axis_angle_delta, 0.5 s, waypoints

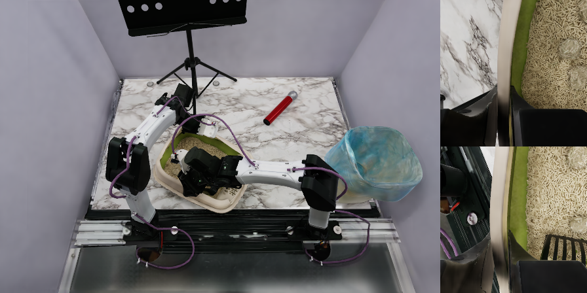R 120 166 118, 3 72 -69, 85 -38 -36, 14. L 373 124 121, 11 -56 -82, -89 32 -34, 12. Camera -161 42 950, 48 0 -88, 0 -100 0

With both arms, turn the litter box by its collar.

right position: -1.6 -4.4 -0.4; rotation: -0.28 0.02 0.96 10.7; gripper: 0.9
left position: -1.3 0.1 -0.5; rotation: -0.05 0.11 0.99 9.2; gripper: 0.7
